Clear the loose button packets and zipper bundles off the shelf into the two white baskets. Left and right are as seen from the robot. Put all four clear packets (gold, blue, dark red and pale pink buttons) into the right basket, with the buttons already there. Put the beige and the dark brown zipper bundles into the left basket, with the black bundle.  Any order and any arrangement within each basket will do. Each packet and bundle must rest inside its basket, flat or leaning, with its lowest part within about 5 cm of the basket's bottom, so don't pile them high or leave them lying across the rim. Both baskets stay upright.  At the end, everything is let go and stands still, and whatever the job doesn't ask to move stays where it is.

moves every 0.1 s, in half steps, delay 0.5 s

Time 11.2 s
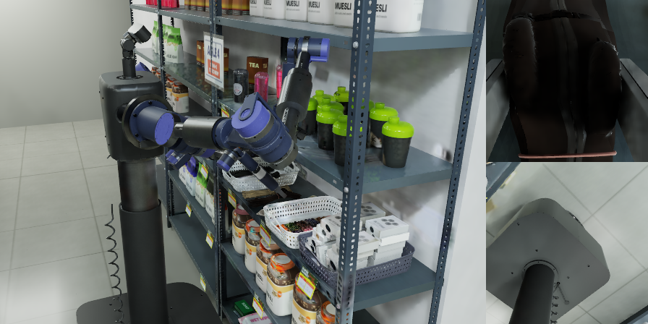C520 R527611565498600502461501408090e515575490 L542701727567571522531500405042e436668775

L468398511512494470490
L466398509512494470490
L468398511511494468490
L482440507506498482490
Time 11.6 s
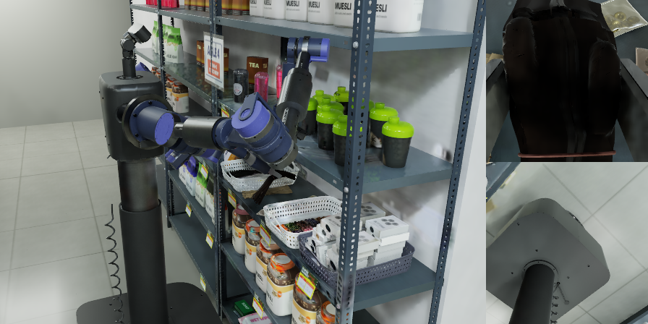C520 R527611565498600502461501408090e515575490 L535678729580552529534500406042e435668777

L496484501
hold
hold
hold
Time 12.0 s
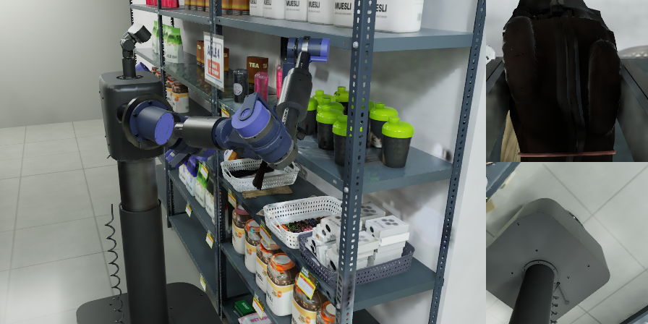C520 R527611565498600502461501408090e515575490 L528657731588531536538500408042e435668778

hold
hold
L499498521500492497490e494504499
L494492579504474492490e477518500
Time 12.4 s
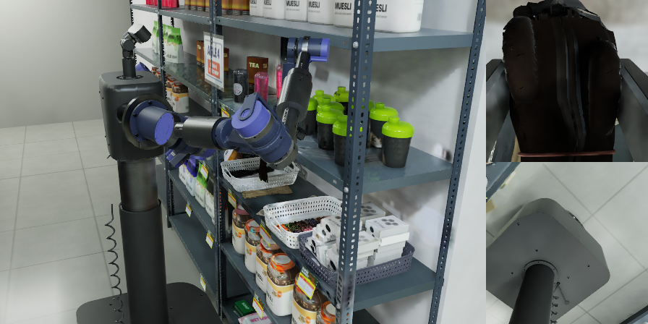C520 R527611565498600502461501408090e515575490 L528655731589528537538500408042e436667778

L479490640507454487490e456530502
L457496676510442484490e438540503
L435500675512440486490e433540503
L427504646512448490490e443532502
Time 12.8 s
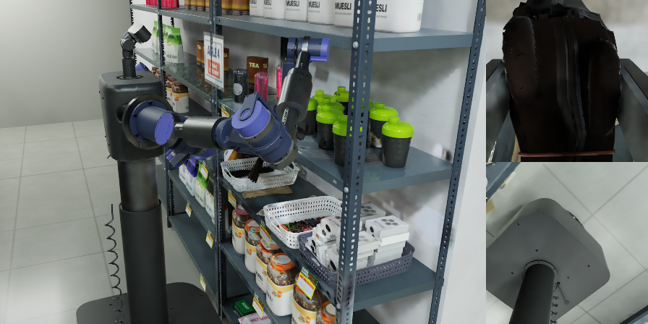C520 R527611565498600502461501408090e515575490 L528654732588528538540500408042e434669779

L447504591511468494490e461520503
L478502536506488498490e481508502
L495502507
hold
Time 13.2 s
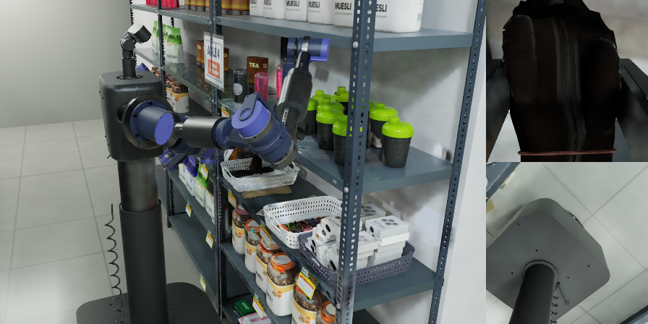C520 R527611565498600502461501408090e515575490 L520653766569515571571499430041e426674779

hold
hold
hold
L508512504497502505490e496502498
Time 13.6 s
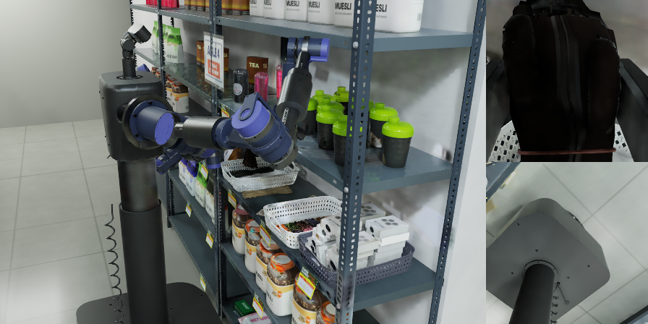C520 R527611565498600502461501408090e515575490 L513654777559511580581501441041e420677779

L524544514492510522490e482508499
L542582523483520539490e466516502
L548614525475530548490e450522502
L548626521469538545490e437524502
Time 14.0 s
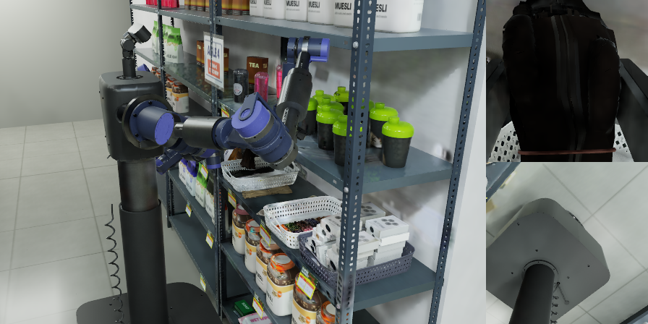C520 R527611565498600502461501408090e515575490 L513654777559510580581501441041e419678779

L537622514466542538490e432524501
L524602511466540525490e432522501
L515574506469534512490e438518499
L508546507477526503490e449514497
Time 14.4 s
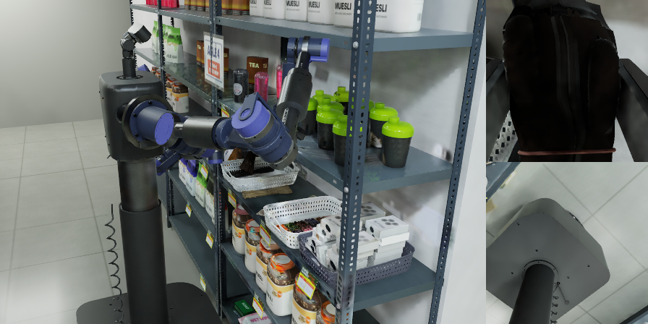C520 R527611565498600502461501408090e515575490 L521669782563533570570513430041e413680780

L504522505486514498490e468508498
L500508503494504499490e487502500
hold
hold
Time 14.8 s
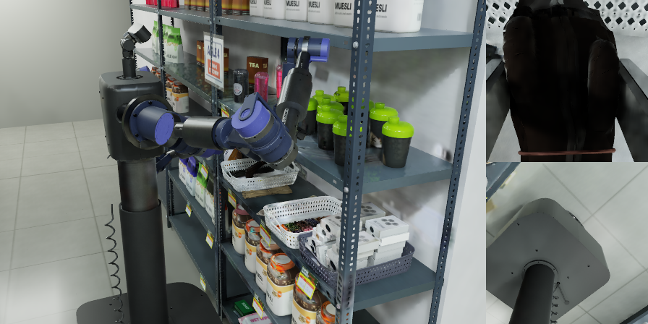C520 R527611565498600502461501408090e515575490 L527690784570560538543507410041e401684780

hold
hold
L503512500
L507524499498500501490
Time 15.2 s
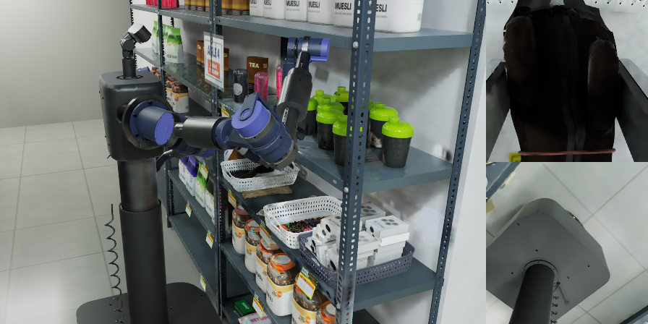C520 R527611565498600502461501408090e515575490 L528693785572562530538501407041e396686780

L507528499498500504490
L506528498
L506524498
L506524498500500503490
L506526498
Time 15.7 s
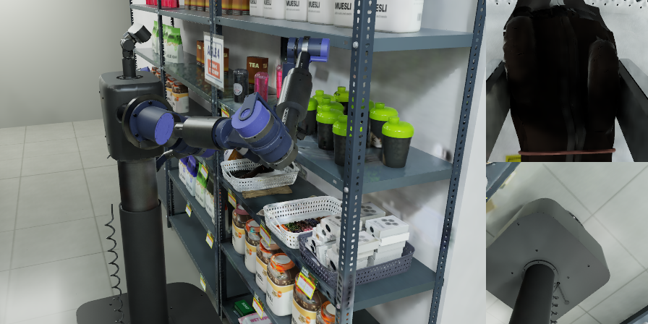C520 R527611565498600502461501408090e515575490 L529695785573562530537501407041e396686780

L507526497497500503490
L509526498
L507524499500500503490
L504518499
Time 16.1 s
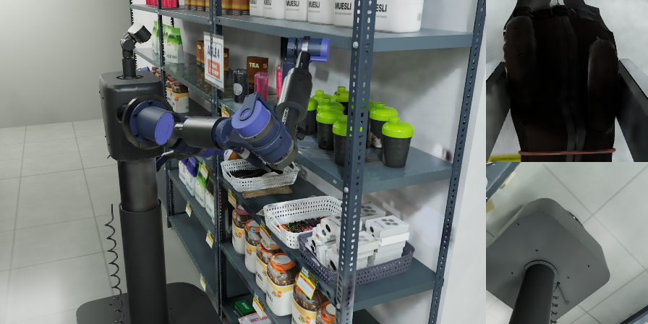C520 R527611565498600502461501408090e515575490 L530701784571564529537501407041e396686779

L503512497
L502506499498500501521
L500502500498500501521
L500500500500500500516
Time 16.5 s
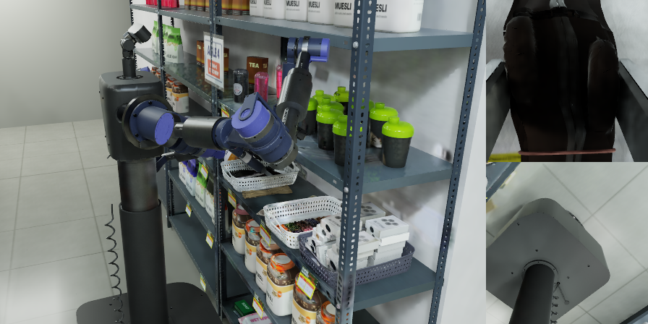C520 R527611565498600502461501408090e515575490 L531706784570565529537501407041e396686779

hold
hold
hold
L500488497
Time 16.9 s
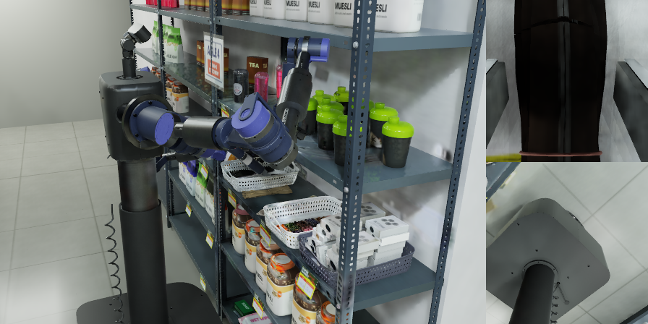C520 R527611565498600502461501408090e515575490 L532708784570566528537500407062e396686779

L499476496500500497500
L495440484504500492508
L490410472506498488508
L488402456504498486523
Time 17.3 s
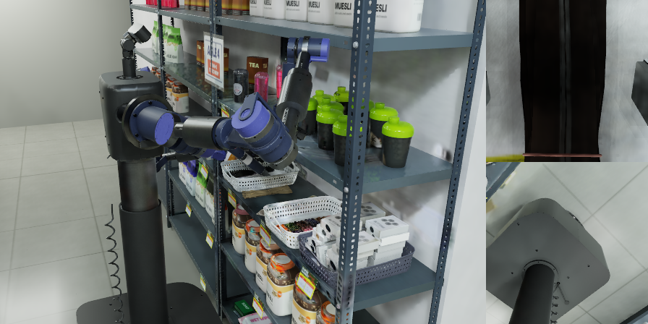C520 R527611565498600502461501408090e515575490 L532708784570566528537500407062e397686779

L485406446506496485521
L491446463504498492506
L497486487e504498502
hold
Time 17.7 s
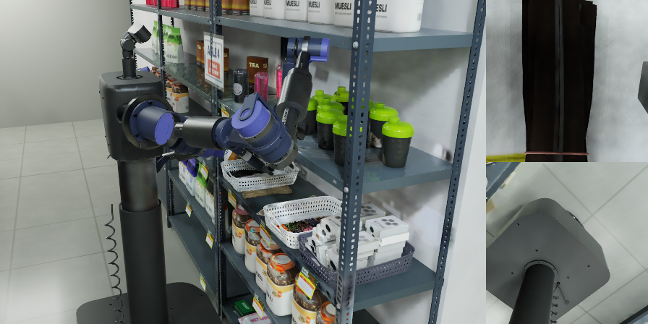C520 R527611565498600502461501408090e515575490 L530697781573562530538501407070e397686776

hold
hold
hold
L507504471497502503500e517496502
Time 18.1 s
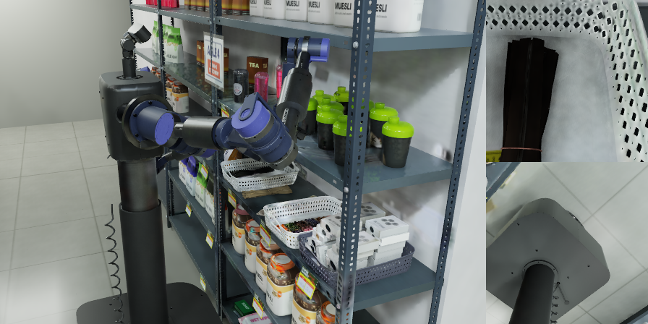C520 R527611565498600502461501408090e515575490 L528684774576556533539500408090e399685772

L518516404489508512500e562482507
L517528348486512524500e607464512
L504530345491510530500e630450511
L488524386503504529500e617444508
L487512439508502519500e579458506
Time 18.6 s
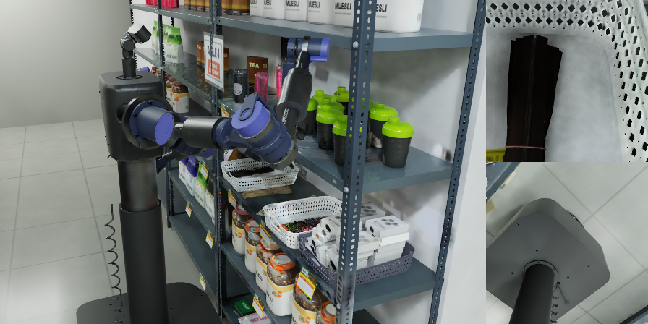C520 R527611565498600502461501408090e515575490 L529685772576557532539500408090e403684773

L495504481506500508500e532480502
hold
hold
hold
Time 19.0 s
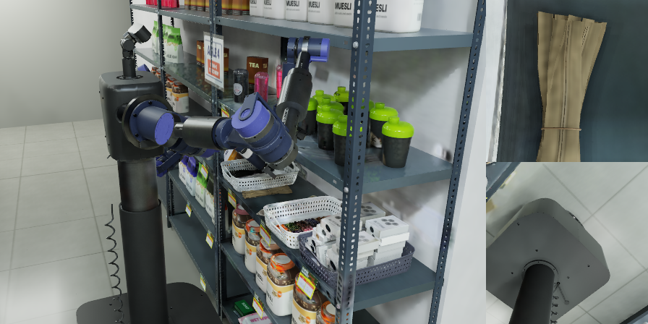C520 R527611565498600502461501408090e515575490 L529691742564573523534500406090e420678774

hold
L504510505501500504470
L506520511501500507470
L507524512500500510486
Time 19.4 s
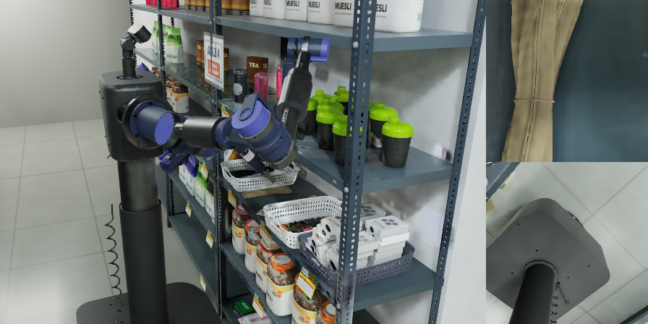C520 R527611565498600502461501408090e515575490 L529691739562574525534504406090e428674775

L507524512502500509500
L507524512502500509500
L507526512502500509500
L505516509501500507500
L505516509501500507500
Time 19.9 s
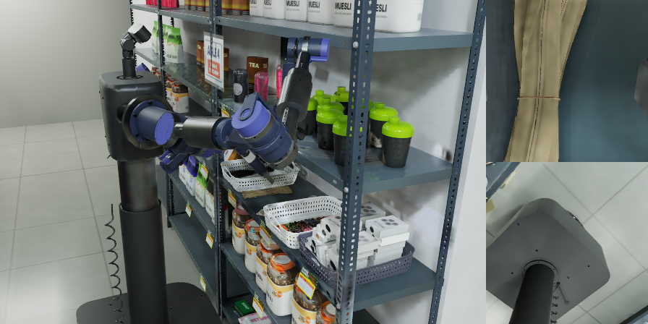C520 R527611565498600502461501408090e515575490 L529695741558577526534506406063e428673775

L508522509501500507500
L508526509501500507500e513490510
L508526509499500508500e514490512
L509524511500500510500
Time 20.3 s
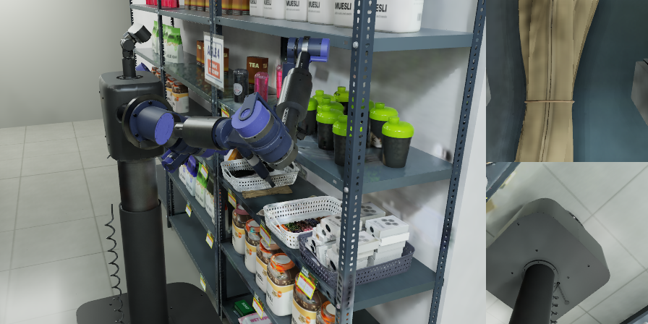C520 R527611565498600502461501408090e515575490 L531700744553580527533509406061e430672776

L508524509502500509500
L505516506
L503516503498500504500
L503518503498500504500
